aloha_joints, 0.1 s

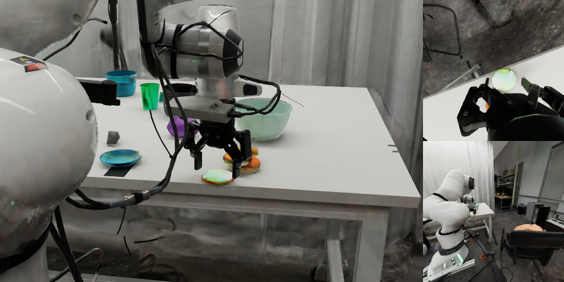R joints 49 44 15 -93 -15 134 20, 606 -320 13, -1 1 -100, 65 76 0, 88. Camera -411 -131 442, 93 -16 -33, -17 -99 0
[0.857, 0.774, 0.266, -1.615, -0.254, 2.334, 0.345, 1.00]

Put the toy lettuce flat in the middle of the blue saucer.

[0.865, 0.789, 0.255, -1.612, -0.266, 2.358, 0.360, 1.00]
